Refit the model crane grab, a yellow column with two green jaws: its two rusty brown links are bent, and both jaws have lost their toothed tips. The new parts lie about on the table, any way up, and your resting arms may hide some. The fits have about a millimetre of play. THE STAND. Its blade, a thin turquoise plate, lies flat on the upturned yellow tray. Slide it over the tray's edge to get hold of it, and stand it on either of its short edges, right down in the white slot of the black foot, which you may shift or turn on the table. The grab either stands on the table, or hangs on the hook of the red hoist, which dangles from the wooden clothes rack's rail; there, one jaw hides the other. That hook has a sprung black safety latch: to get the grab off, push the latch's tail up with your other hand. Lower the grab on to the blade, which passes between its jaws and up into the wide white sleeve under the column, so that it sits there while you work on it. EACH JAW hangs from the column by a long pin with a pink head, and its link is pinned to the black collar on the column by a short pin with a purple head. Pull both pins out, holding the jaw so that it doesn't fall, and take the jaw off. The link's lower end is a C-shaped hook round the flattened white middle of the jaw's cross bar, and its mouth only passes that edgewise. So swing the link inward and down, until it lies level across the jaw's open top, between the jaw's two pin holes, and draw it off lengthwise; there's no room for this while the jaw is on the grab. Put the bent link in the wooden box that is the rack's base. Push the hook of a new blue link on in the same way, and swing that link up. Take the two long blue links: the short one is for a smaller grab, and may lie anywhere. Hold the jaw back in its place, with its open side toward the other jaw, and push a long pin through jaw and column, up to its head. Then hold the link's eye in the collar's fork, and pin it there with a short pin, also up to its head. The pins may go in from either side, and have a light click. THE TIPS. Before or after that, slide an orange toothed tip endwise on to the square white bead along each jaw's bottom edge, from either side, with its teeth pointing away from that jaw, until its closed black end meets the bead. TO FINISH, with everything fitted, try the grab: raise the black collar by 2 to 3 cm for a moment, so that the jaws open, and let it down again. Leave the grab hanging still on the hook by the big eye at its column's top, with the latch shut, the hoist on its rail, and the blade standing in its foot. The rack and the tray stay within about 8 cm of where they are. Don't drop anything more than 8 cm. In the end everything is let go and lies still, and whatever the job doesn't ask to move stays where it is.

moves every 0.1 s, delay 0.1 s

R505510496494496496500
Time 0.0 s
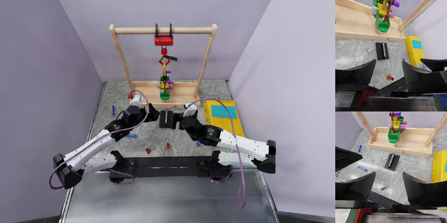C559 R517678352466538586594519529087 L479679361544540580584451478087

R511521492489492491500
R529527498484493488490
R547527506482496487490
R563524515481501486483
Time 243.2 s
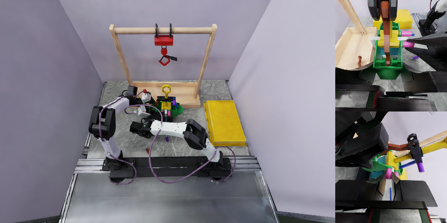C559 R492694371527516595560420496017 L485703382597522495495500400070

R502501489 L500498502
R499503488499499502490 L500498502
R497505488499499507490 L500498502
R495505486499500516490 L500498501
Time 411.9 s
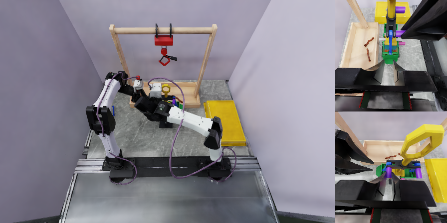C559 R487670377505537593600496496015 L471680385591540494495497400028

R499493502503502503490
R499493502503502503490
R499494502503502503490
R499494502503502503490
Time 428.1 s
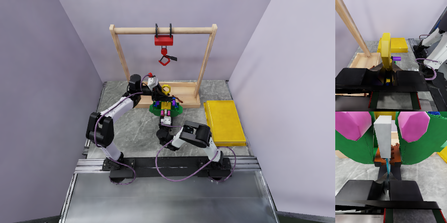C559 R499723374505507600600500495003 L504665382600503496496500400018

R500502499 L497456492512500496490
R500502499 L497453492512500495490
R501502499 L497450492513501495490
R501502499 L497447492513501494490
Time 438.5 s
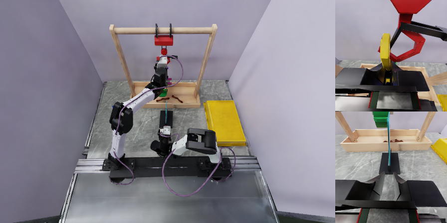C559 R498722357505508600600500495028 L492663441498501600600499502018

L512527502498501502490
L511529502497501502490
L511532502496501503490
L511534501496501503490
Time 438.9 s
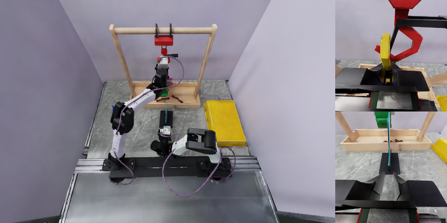C559 R498722357505508600600500495028 L493664441498500600600498502018

L510533501496501503490
L510532501496501503490
L509531500496501503490
L508531500496501503490
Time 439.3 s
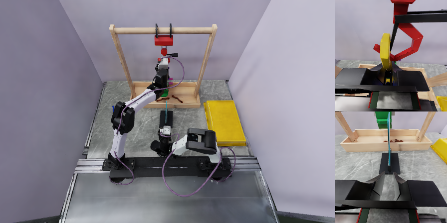C559 R498722357505508600600500495028 L493664441497500600600498503018

L508531500495501503490
L508531500495501503490
L508530500495501503490
L506526500496501503490
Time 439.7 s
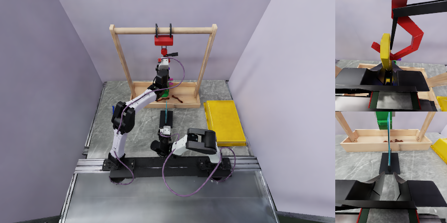C559 R498722357505508600600500495028 L494667442497500600600498503018

L503517500497501502490
L499504500
L494501502
L495501501
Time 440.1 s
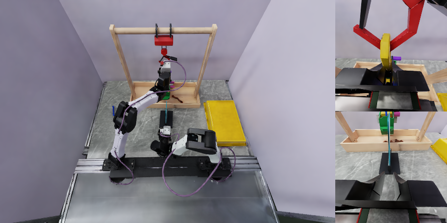C559 R498722357505508600600500495028 L497672441499503600600499501018

L497501501
L499506500
L500511500497500502490
L500512500497500502540
L500511500497500502540
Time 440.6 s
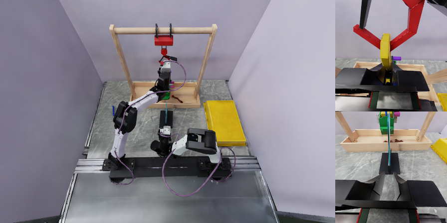C559 R498722357505508600600500495028 L497672441499502600600498501019

L500512500497500502540
L499524499492500506509
L498531498489500508505
L498534498488500509500
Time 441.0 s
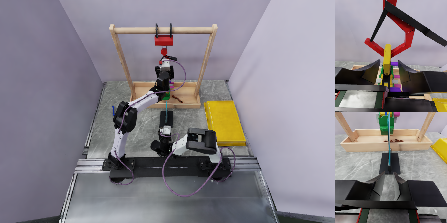C559 R498722357505508600600500495028 L497666442499494600600492500061

L498534498488500509500
L498533498488500509500
L499531498489500508500
L499528498490500507500
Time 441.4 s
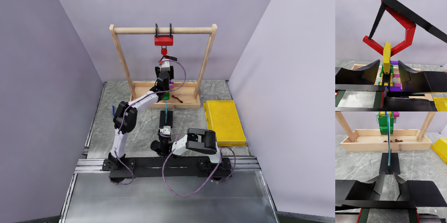C559 R498722357505508600600500495028 L497667441499496600600494501061

L499524499492500506500
L498517499494499504500
L497511500497498502500
L497505491
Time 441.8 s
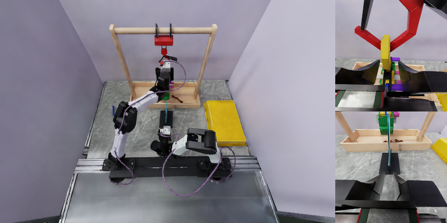C559 R498722357505508600600500495028 L497672441499502600600498501061

L497500482501498499500
L498498470
L497483462504498497500
L500481455504498497500
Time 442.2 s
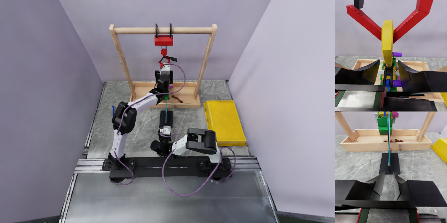C559 R498722357505508600600500495028 L495676437499505600600501501061

L501481457504499497500
L499482466505498496500
L497483473504498496500
L496485478504497496500
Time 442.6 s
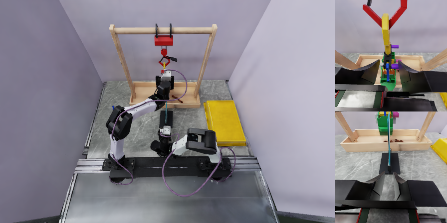C559 R498722357505508600600500495028 L497674424501506600600501499061

L496487480504497496500
L497487482504498496500
L498486484504498496500
L497485487504498496500
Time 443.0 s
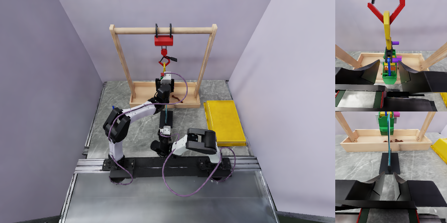C559 R498722357505508600600500495028 L497674419501506600600502499061

L497485488504498496500
L497486488504498496500
L497487488504498496500
L497488490504498496500
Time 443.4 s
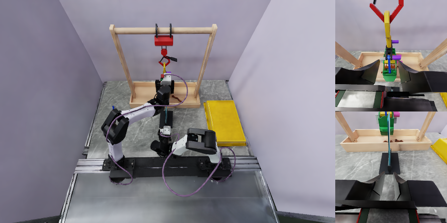C559 R498722357505508600600500495028 L497674415501506600600502499061

L497487493504498496500
L497487496504498496500
L497487497504498496500
L497487497503498496500
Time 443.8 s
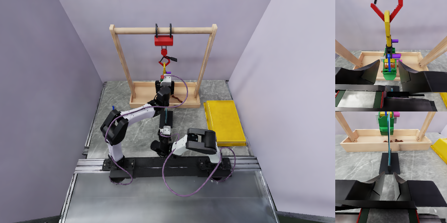C559 R498722357505508600600500495028 L497674414501505600600502499061

L497488497503498496500
L498488498503498496500
L499492498502498497500
L500497499
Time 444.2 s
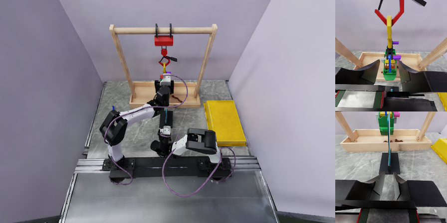C559 R498722357505508600600500495028 L496671413500503600600499500061

hold
L501502501
L500502501
L501502501
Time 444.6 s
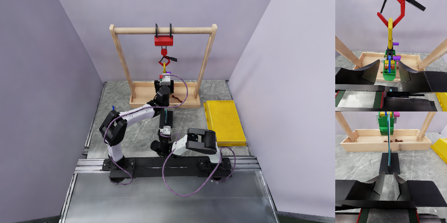C559 R498722357505508600600500495028 L496670413499502600600498501061

L501502501
L501502501
L501502501
L501502501
L501502501
L501502501
L501502501
hold
L500502501
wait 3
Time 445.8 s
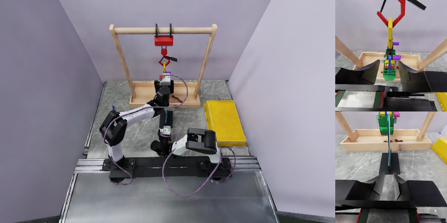C559 R498722357505508600600500495028 L496670413499502600600498501061

hold
hold
hold
hold
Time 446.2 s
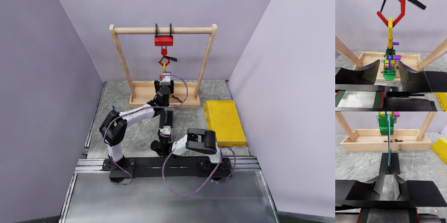C559 R498722357505508600600500495028 L496671413499503600600498501061

hold
hold
hold
hold
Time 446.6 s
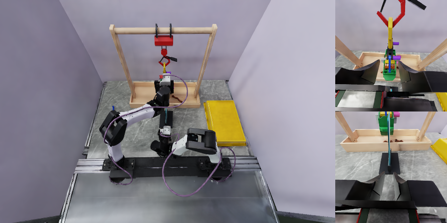C559 R498722357505508600600500495028 L496671413499503600600498501061

hold
hold
hold
hold
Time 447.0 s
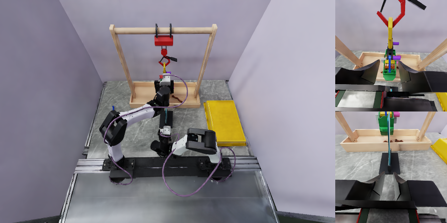C559 R498722357505508600600500495028 L496671413499503600600498501061

done
